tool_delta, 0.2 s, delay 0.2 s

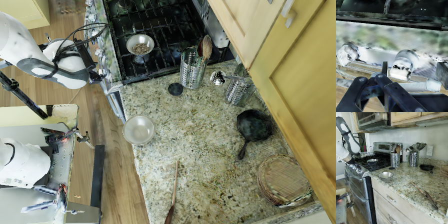R -325 886 660, 43 75 51, 50 27 -82, 72. Camera 945, 0 90 44, 100 -1 0

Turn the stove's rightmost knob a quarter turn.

R492509491499499503501
